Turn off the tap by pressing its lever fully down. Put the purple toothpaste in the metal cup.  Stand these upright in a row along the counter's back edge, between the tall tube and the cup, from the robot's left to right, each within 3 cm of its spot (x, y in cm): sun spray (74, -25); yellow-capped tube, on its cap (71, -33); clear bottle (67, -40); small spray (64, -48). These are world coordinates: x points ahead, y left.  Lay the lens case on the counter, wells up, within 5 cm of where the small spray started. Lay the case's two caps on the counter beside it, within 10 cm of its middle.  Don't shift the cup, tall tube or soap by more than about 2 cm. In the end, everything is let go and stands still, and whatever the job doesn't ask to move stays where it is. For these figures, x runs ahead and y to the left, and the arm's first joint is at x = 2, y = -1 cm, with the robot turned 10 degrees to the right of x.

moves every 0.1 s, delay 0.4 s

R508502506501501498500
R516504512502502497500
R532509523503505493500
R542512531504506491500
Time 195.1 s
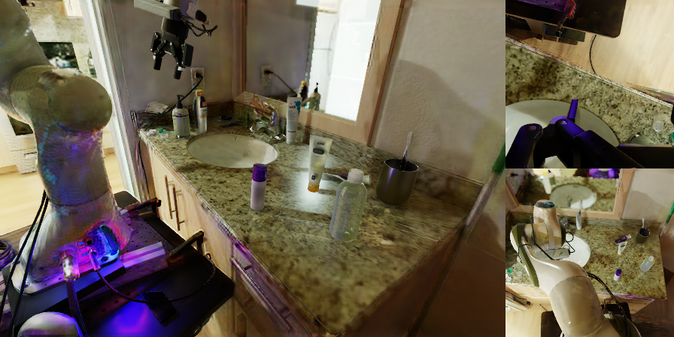C526 R432525455469595493419477553088e402442354

R549514538505507489487
R551515539505508489487
R553514540505508488472
R552514540505508489481
R552514541506508489460
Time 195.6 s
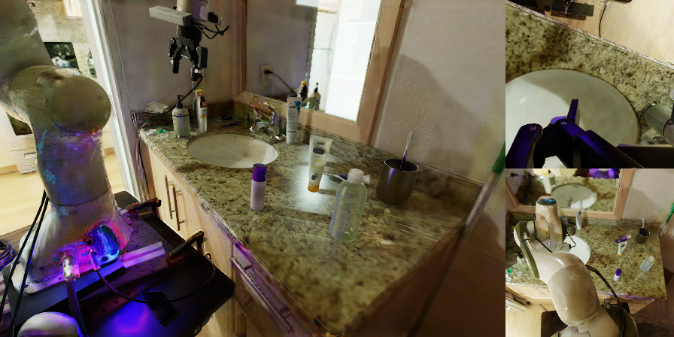C526 R446529466479598501421483558086e406441361

R553514540506508488465
R553514539505508488460
R552514540505508488465
R554514540505508488464
R554514540505508488473
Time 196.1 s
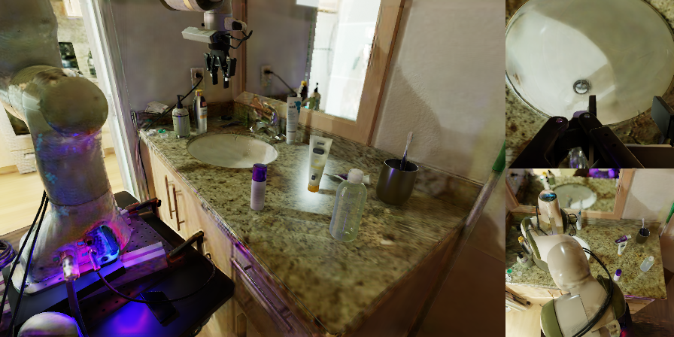C526 R474536487501599513428491569053e416443377

R550512538505507489479
R546511536505507490488
R534508525504505493500
R524505518502503495500
R510500508501502497500
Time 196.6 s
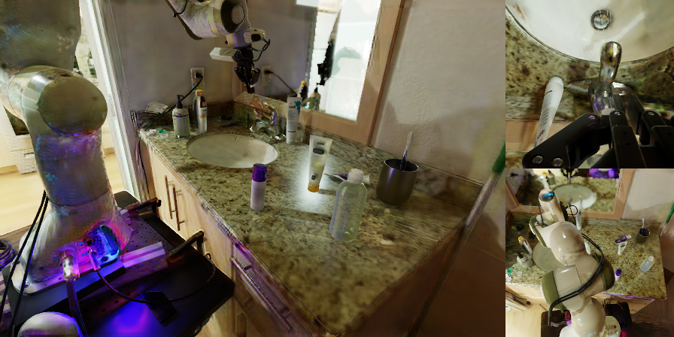C526 R501544508524595522437498578008e429449393

R503499503
hold
hold
hold
hold
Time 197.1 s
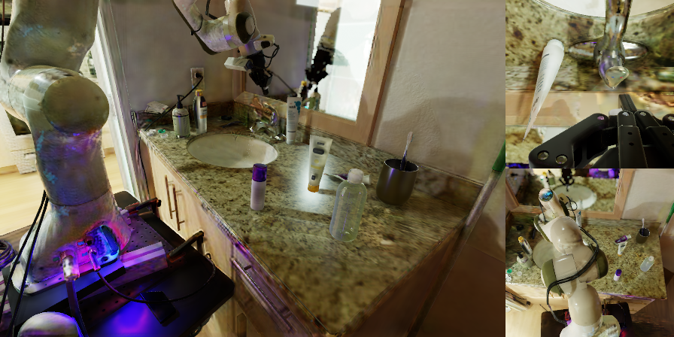C526 R514547518534591524443500582000e436456403

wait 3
R502508502
R505515504
R507523506
R507524506
R499518501
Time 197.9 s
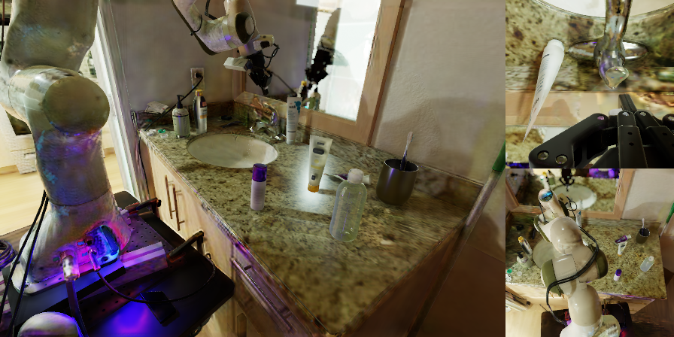C526 R514547518535591524443500582000e436456404

R492513496
R488512492
R488515491
R491515493
R493514494
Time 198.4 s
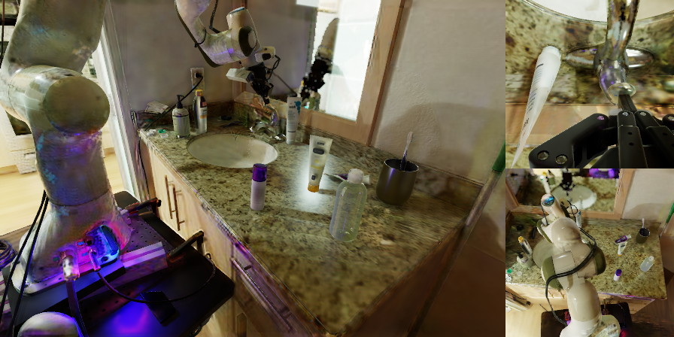C526 R515557519535590524443500582000e438459407

R496510496
R498508498
R499507499
R499509499
R499508499
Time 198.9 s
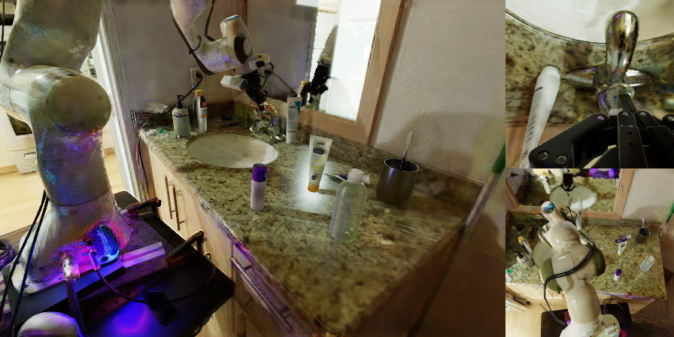C526 R510563515535591524443500582000e436458406

R499508499
R499508499
R499508499
R499508499
R499508499
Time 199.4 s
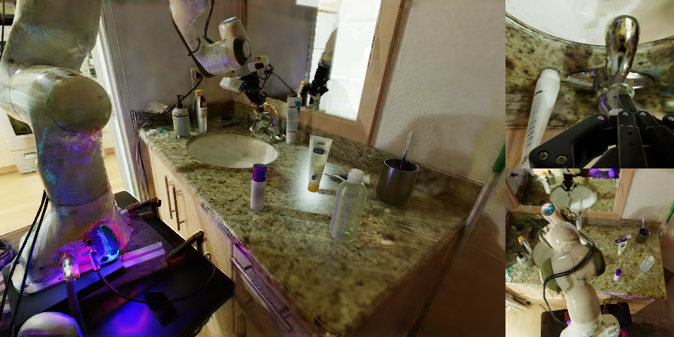C526 R510564515535590525443500582000e436457406

R499508499
R499508499
R497500497
R494492495
R494480485497495501500
R497471478496491501500
R511486466494483501500
R522505462492476500500
R529515461492474501514
R528509464493474501505
R524507465492474501509
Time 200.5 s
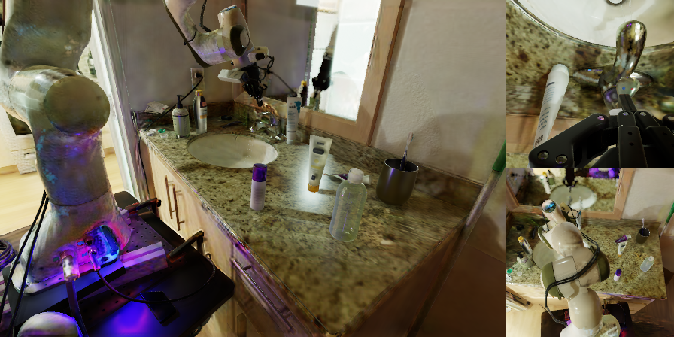C526 R509556508533591524434504575000e434453400

R525508463492475500500
R526508463492475500516
R526509463492474501511
R526509464492474501523
R527509465492475500515
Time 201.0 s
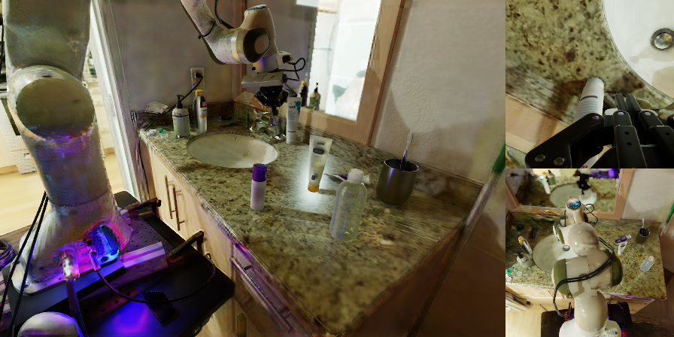C526 R524561487523595522408514535010e439452392

R527508465492475500528
R527508465491474500519
R529508464492474501520
R529509464492475500512
R529509463492475500516
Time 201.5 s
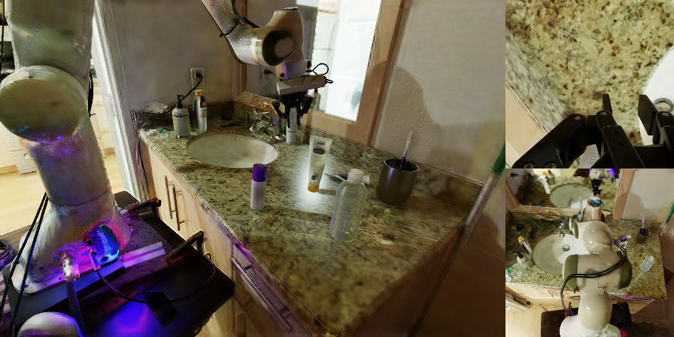C526 R538565466515598515403518486037e446453387

R528509464491475500509
R528509464491474500509
R530508463492474500500
R527508465493477500500
R525507468493479500500
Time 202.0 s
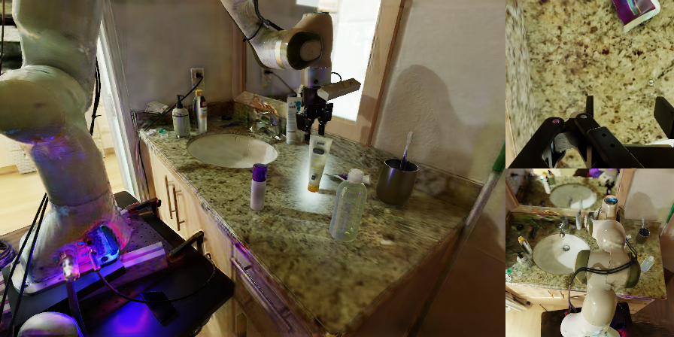C526 R553570446512599505421512440065e453457384

R517505479495485500500
R512504486497490500500
R506501495498495500500
R502501499
hold
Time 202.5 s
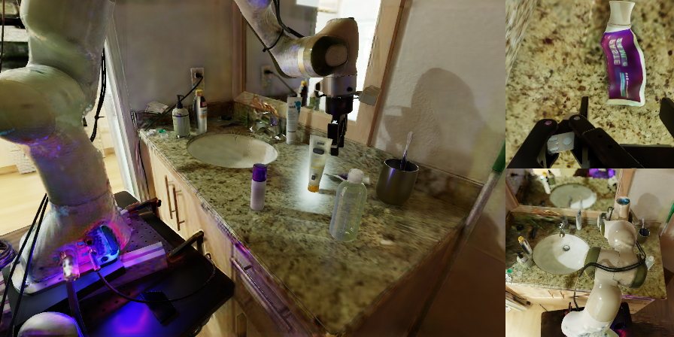C526 R566574428512599496453502412071e460461381

hold
hold
hold
R502508499500499500500
R502515497500498500500
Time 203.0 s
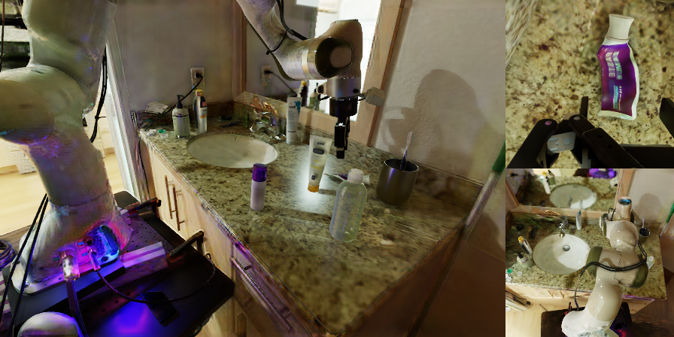C526 R568575425513599494459500409071e462462380

R503527495501497500500
R503534493501496500500
R503533495500497500500
R503528498
R502518501
R502514500
R502507500500500499460
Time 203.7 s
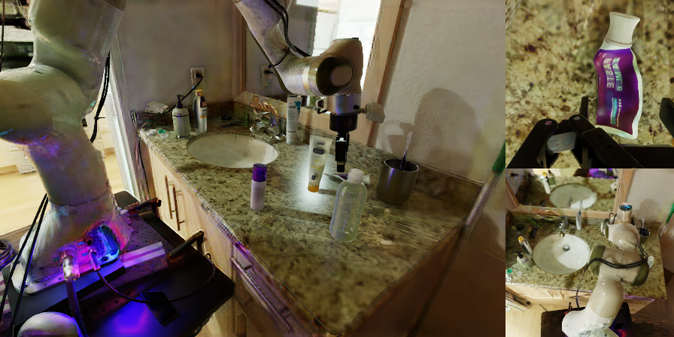C526 R569586423512599495463500407071e466466380

R502502500500500499460
R500499501500500500460
R499500500500500500460
R500500500500500500460
R500500500500500500460
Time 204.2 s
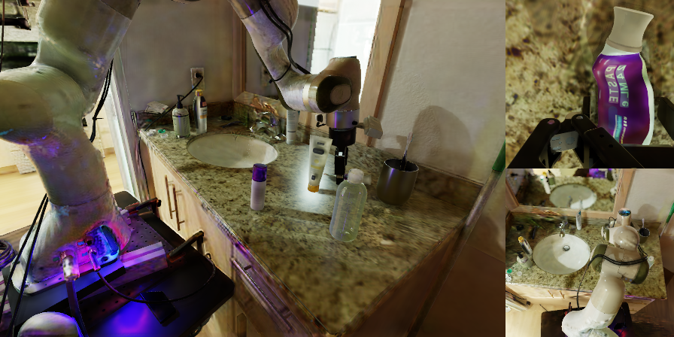C526 R570595423513599494463500407063e470470381

R500493500500500500460
R500485500500500500460
R499479500
R498480501
R498491501
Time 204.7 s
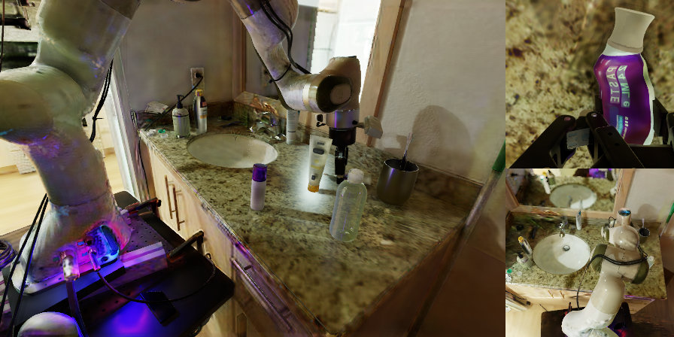C526 R570594423513599494463500407047e469470381

hold
R499502500
hold
hold
hold
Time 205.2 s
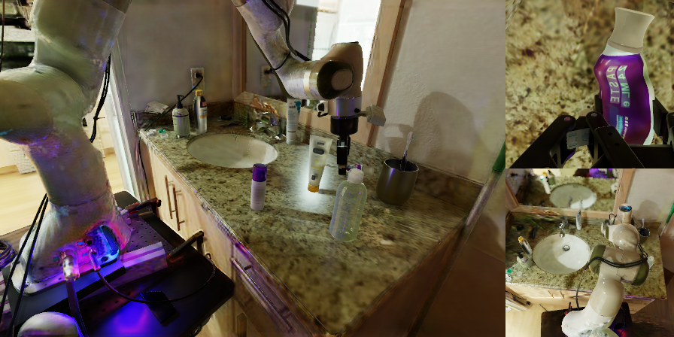C526 R570587423513599494463499407047e467467381

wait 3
R502493502504502502490
R503486504507504505490
R507472504512508509490
R508464507515511512490
R510458509519513514490
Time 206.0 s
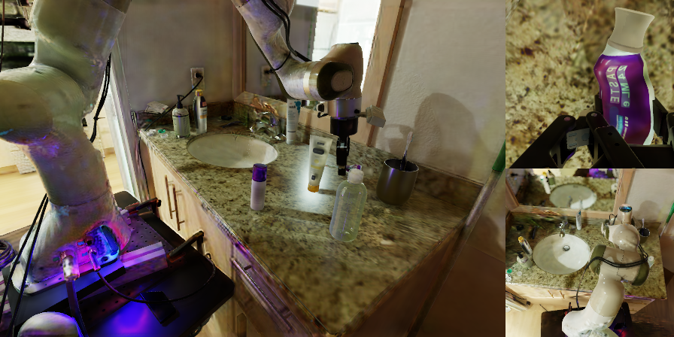C526 R570587423513599495463500407047e467467380

R511458509520514515490
R513458507520514515490
R513458506520514515490
R514458504520514515490
R515459501520514515490
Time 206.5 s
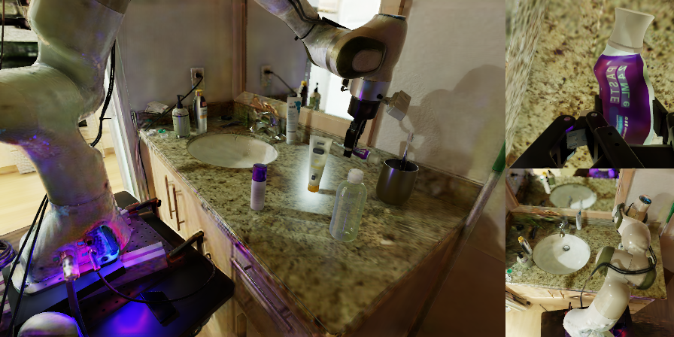C526 R574570426496598521443515419047e470468373

R517461497520514515490
R519462494521515515490
R522466486521515515490
R523470479520514514490
R520479475520514514490
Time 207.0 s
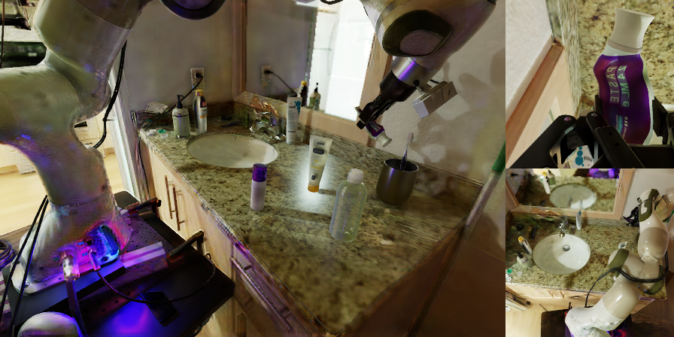C526 R582548427482579558419522445047e477477364

R517486474520514515490
R511497471520514515490
R508503468520514515490
R502512469518513513490
R500516472516512511490
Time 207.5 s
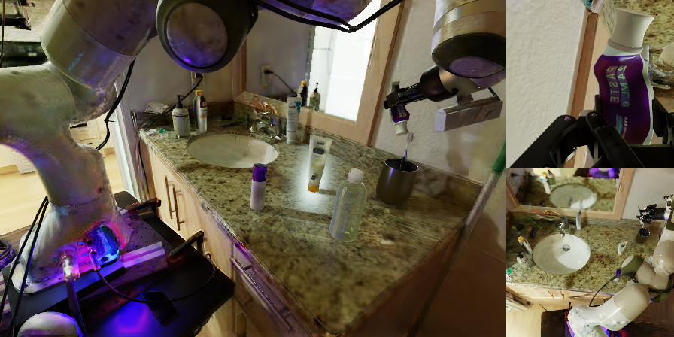C526 R593533417486546588403512478047e483489352

R498523486510507507490
R498528495505504504490
R498530503
R497530503
R495530502
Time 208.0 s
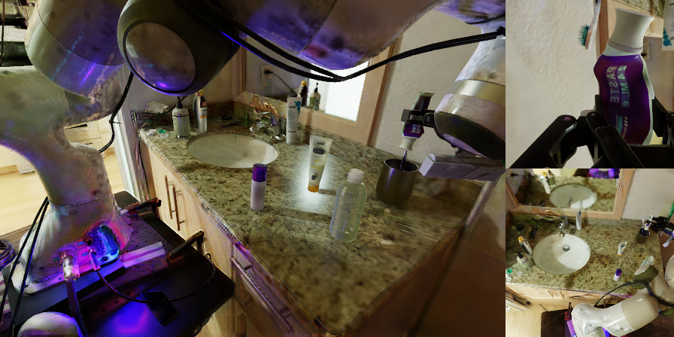C526 R597537400502514599400492503047e481493339

R495531503
R496529503
R496526502
R497520502
R497517502
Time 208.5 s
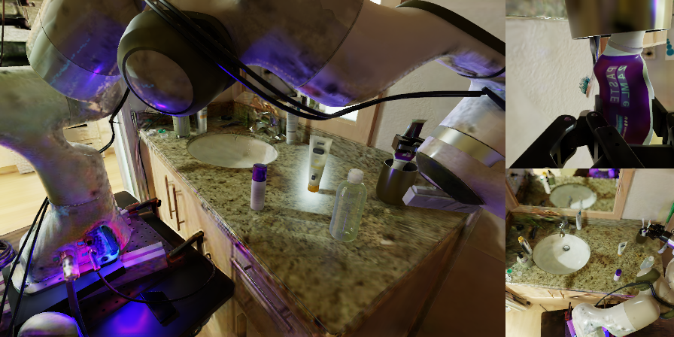C526 R596553399504510599401489505047e482498336

R498510502
R499504501
hold
R499501502
R498502502
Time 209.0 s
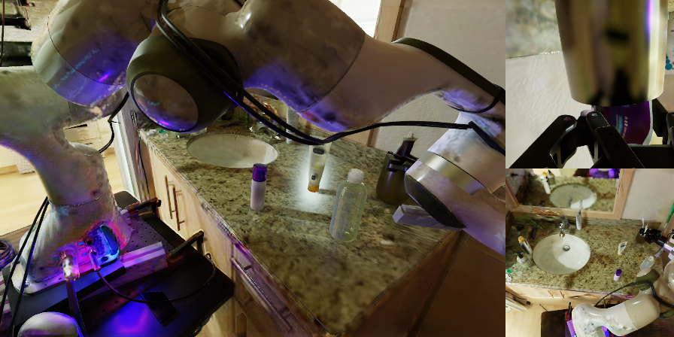C526 R594563400504510599401489505047e484503336

R498502502
hold
hold
hold
hold
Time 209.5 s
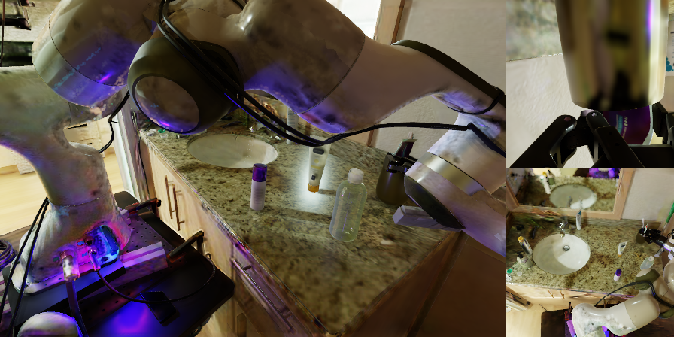C526 R594563400504511599401489505047e484503336

R500500500500499500520
R500500500500499500520
R500500500500500500520
R500501500500500500513
R500500500500500500505
hold
R500495492
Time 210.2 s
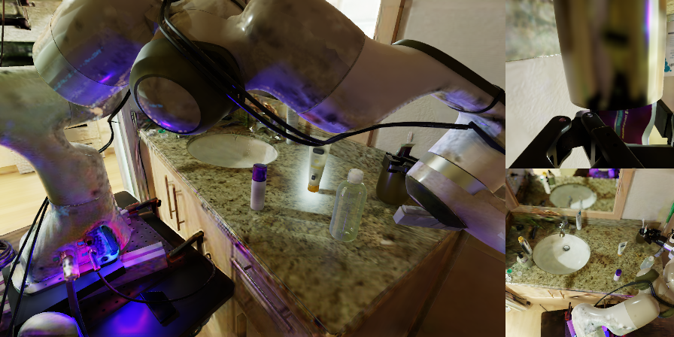C526 R594564400503511599401489504057e484503337

R499492485
R493486472498501500500
R487484467496502501500
R471484479490504503500
R472491494491503503500
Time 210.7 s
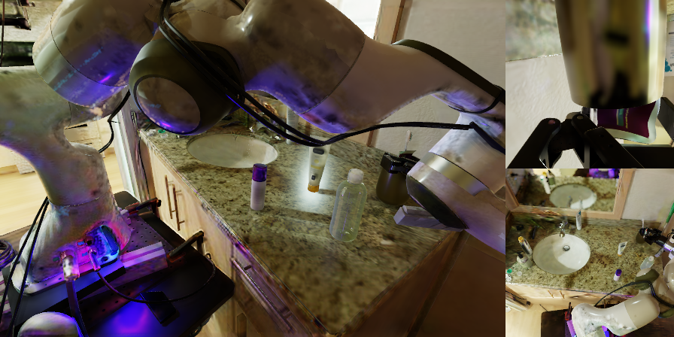C526 R594563399503511599401489504067e483502336

R460493504485506504500
R451494501482509506500
R435492496477511507500
R433491498477510507500
R439497500478510507500
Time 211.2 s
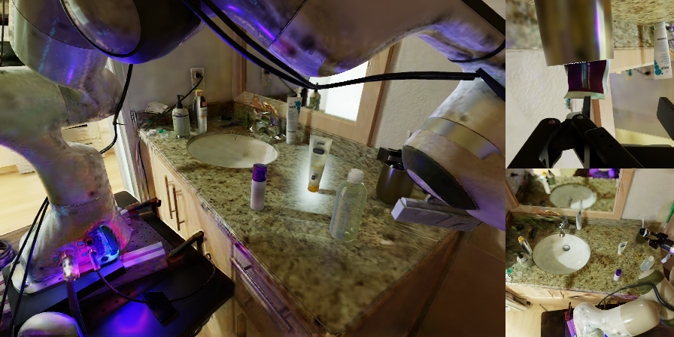C526 R584556388507524597401487510067e472482335

R440504498478510507500
R438503496477510506500
R437503497477509507500
R438506497478509507500
R439508496478510507500
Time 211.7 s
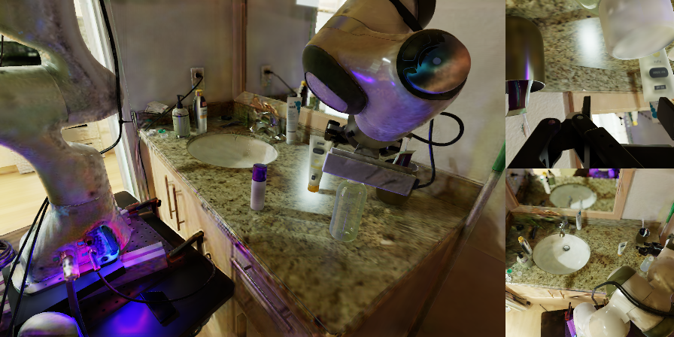C526 R554553387517560578407484533067e443450353

R439507496477510506500
R444505497479508506500
R450503497482508506500
R465503496488506504495
R475502497491504503495
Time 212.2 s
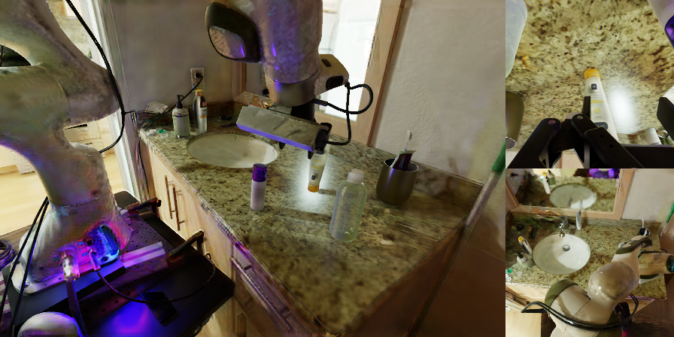C526 R522555384519588544416491554067e408442375

R489501500496502501500
R496500499
R500500500
hold
hold
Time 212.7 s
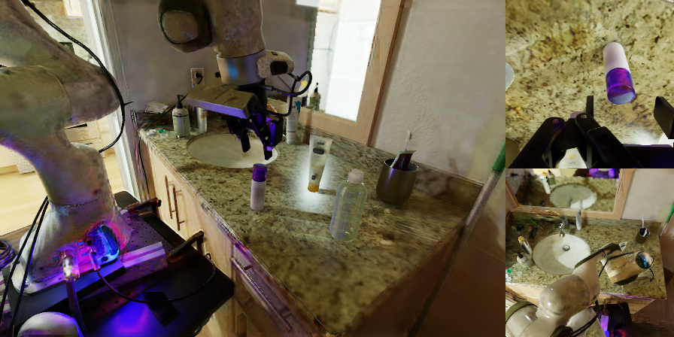C526 R503557383516597519423500563062e383449389

hold
R501509503
R502518505
R504530507
R506533507
R506533507
R506531506
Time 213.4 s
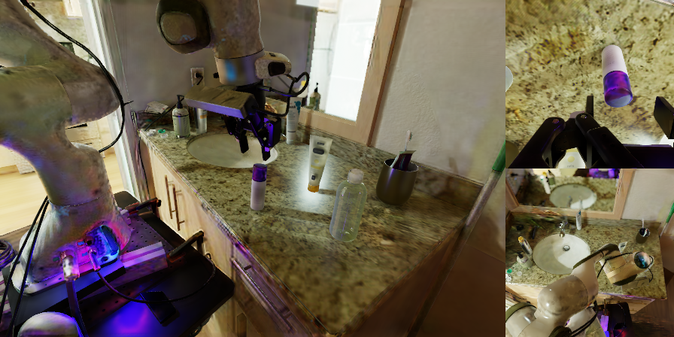C526 R502559383516597519423500564062e384449389

R505524505
R505518504
R503508503500500500460
R502502502500500500460
R501499500500500500460
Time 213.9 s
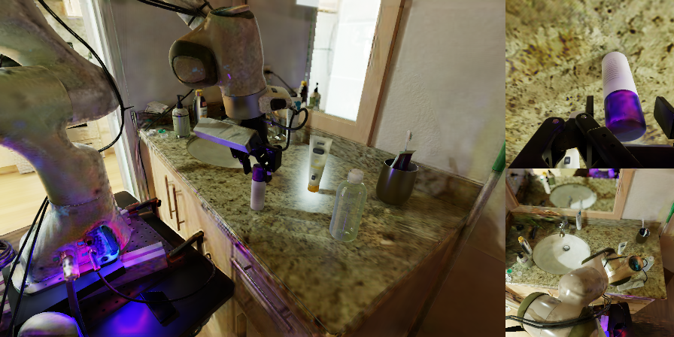C526 R504575387516597519423500564062e398444383

R500499500500500500460
R500500500500500500460
R500500500500500500464
R500493500500500500465
R500485500500500500465
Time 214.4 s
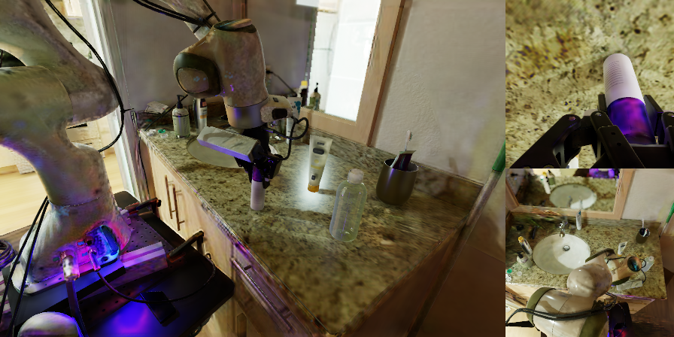C526 R505578387516597519423500564038e404443381

R500480500e477506513
R499480500e479506512
R499490499
R500497500
hold
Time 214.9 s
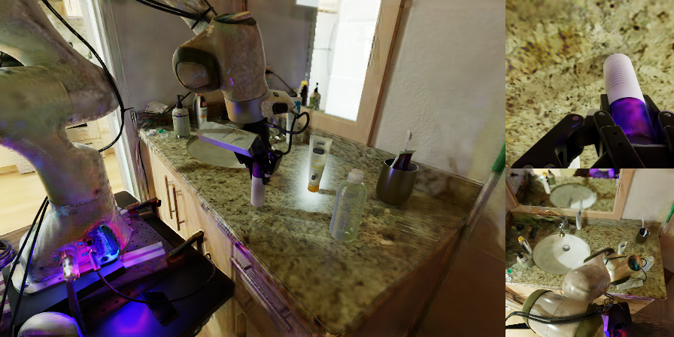C526 R505574388516597519423500564036e401444382

hold
hold
hold
hold
hold
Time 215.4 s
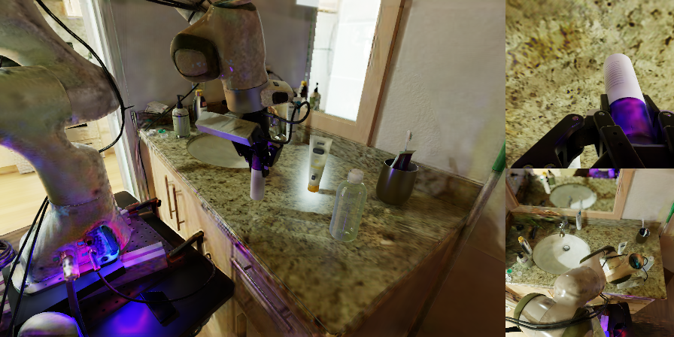C526 R505571387516597519423500564036e396445385

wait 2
R503498508
R506497516
R513494532500502500490
R517492541500504500490
R523490550499504500490
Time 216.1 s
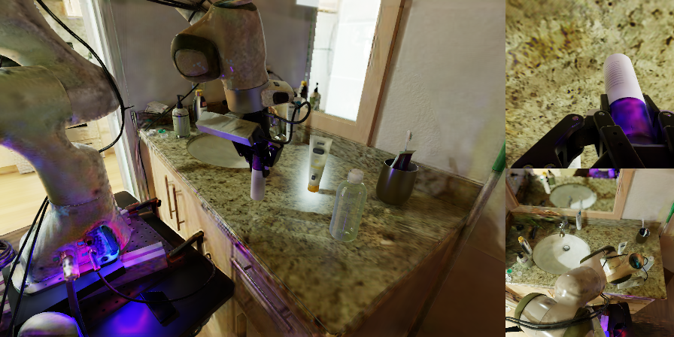C526 R505571388516597519423500564036e396445385

R526490551499504501490
R531492551500504501490
R535492549500504500490
R540494545500504500490
R538496539499504501490e565500460
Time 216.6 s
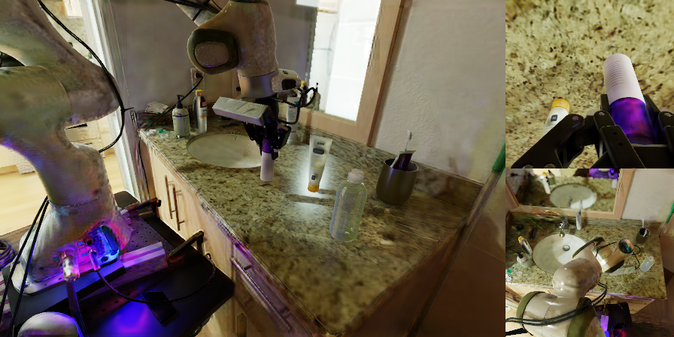C526 R513566408517597518426500567036e402444385

R528498523e551502461
R528500515500502500490e553509456
R524499512
R540496516500503499490
R551504511499504501490
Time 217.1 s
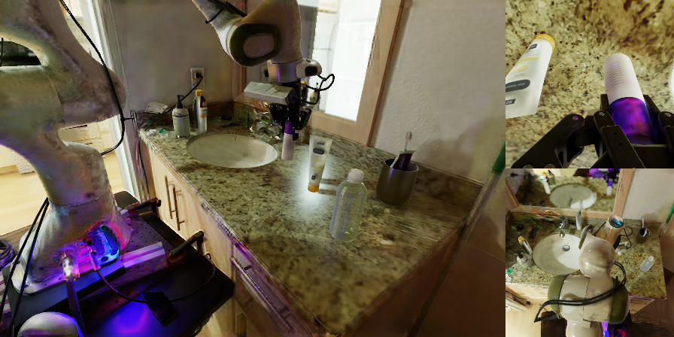C526 R530563431517597517431500572036e425444377

R562505513499504501490
R564505498499504501490
R562504495499504500490
R559506493499504500490e534531509
R560508489499504500490e533534511
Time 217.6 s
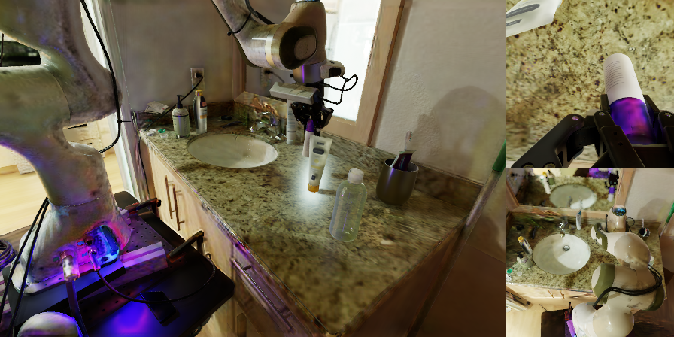C526 R550564438518597517435499576036e452453362

R552510488
R544512489500502500490
R526516493
R512519498
R502515501
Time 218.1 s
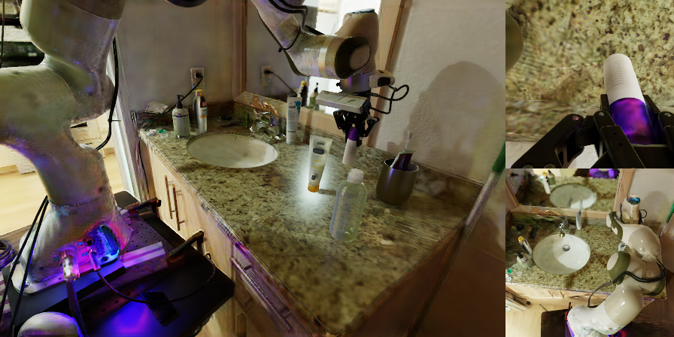C526 R582569434520597514440500580036e472470364

R502509500
R502501500
R500500500
hold
hold
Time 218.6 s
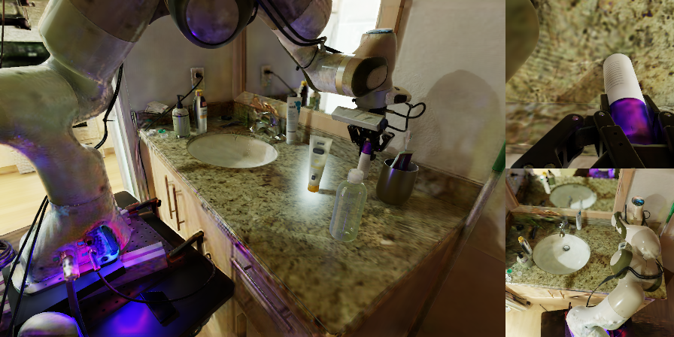C526 R591578431520597514442500581036e480481365

R500500500500500501518
R500500500500500501518
R500500500500500500518
R501498500501500500511
R499497500
R499498499
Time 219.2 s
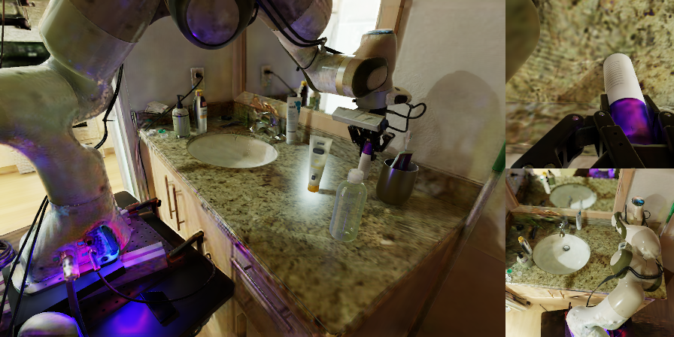C526 R591579431520597514442500581039e480481365

R498488500
R498480499
R496461497
R494450496
R483457477
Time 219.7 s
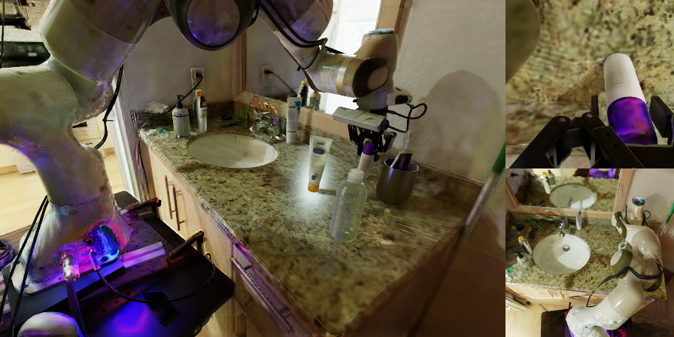C526 R592578431519597514442500581054e479480365

R473472459
R467488444
R467490445e457462484
R465491447e455465493
R466490447
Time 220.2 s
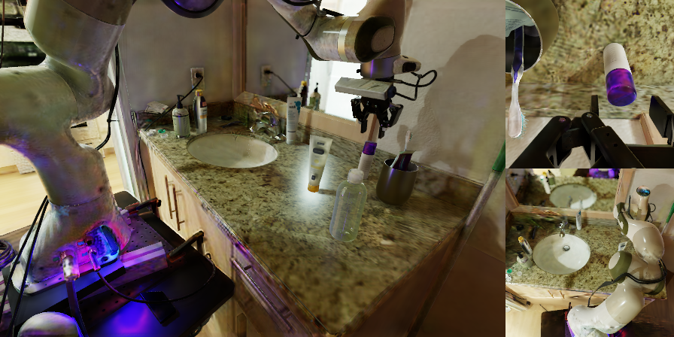C526 R587558425519597513442500581054e471470363

R466491445
R467491445
R466490446
R467490447
R469491450
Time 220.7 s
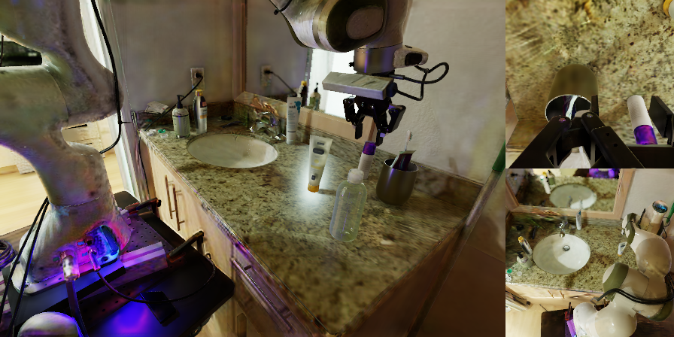C526 R571553395519597514442500581054e450453356

R472492454
R480494467
R486496478
R494498492
R498499497
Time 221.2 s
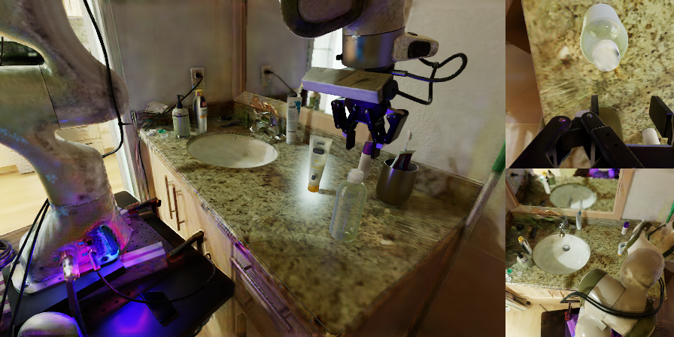C526 R555548367519597514442500581054e431444363

hold
hold
hold
R501507502
R502515504
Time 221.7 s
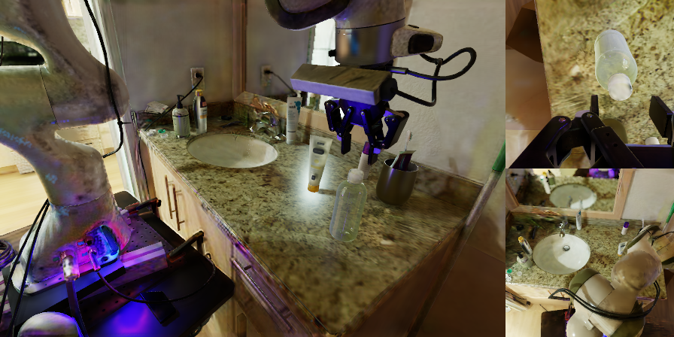C526 R550547359519597514442500581054e427443367

R504524504
R505527504
R505522503
R505516502
R503507500499500499460
R502502500499500499460
R500500500499500500460
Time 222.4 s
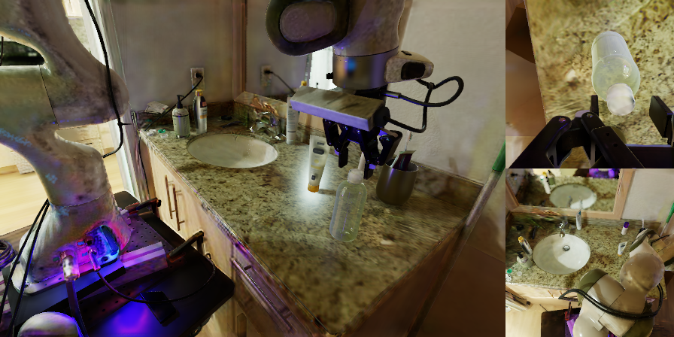C526 R551556361519597515442499581054e431444363

R500500500500500500460
R500500500500501500468
R500500500500500500472
R500492500500500500472
R500485500500500500472
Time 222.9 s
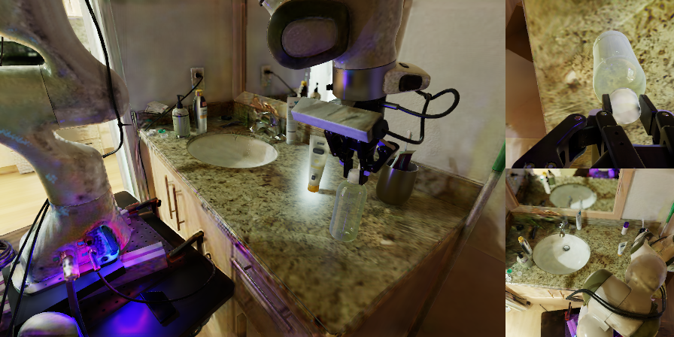C526 R552559361520597514441500581030e433445360

R500478500
R500478500
R500488499
R501496499
hold
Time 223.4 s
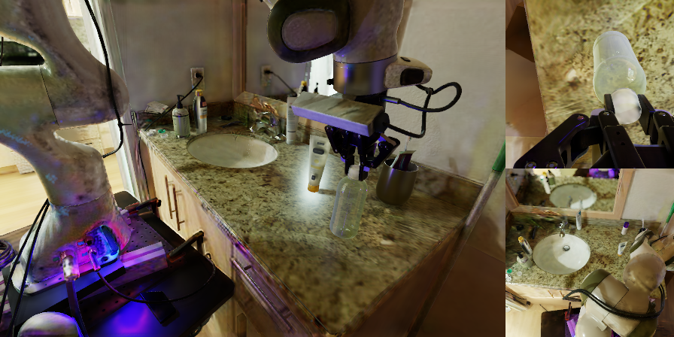C526 R552556361520597514442500581029e432444362

hold
R502498499
R502498499
R501499500
hold
